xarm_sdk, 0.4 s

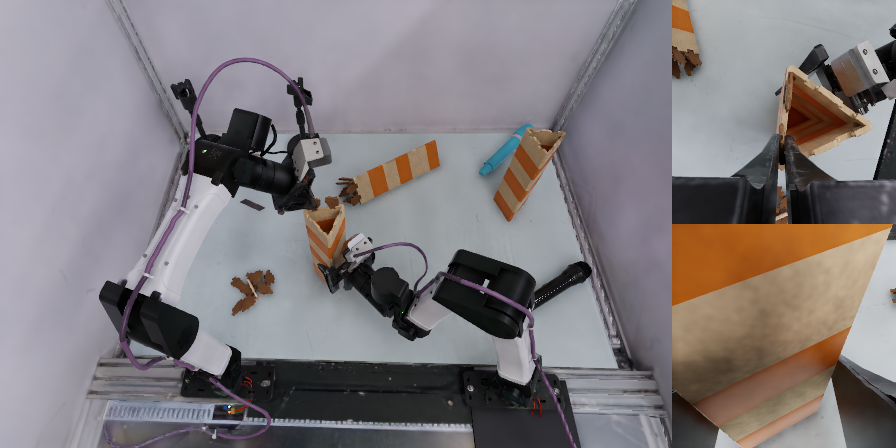R 273 80 94, 73 68 -4, 68 -73 0, 73. L 287 113 294, 21 -75 -63, -95 -30 4, 2. Camera -184 21 963, 53 6 -85, 4 -100 -4
right.set_servo_cartesian([272.5, 79.7, 94.2, 178.7, -87.5, 44.3])
right.set_gripper_position(725)
left.set_servo_cartesian([286.7, 112.7, 294.0, 176.8, -50.9, -70.3])
left.set_gripper_position(19)

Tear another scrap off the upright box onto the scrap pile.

right.set_servo_cartesian([271.5, 75.3, 81.9, 166.3, -84.7, 56.9])
right.set_gripper_position(665)
left.set_servo_cartesian([292.1, 120.5, 309.7, 178.6, -50.2, -37.0])
left.set_gripper_position(0)
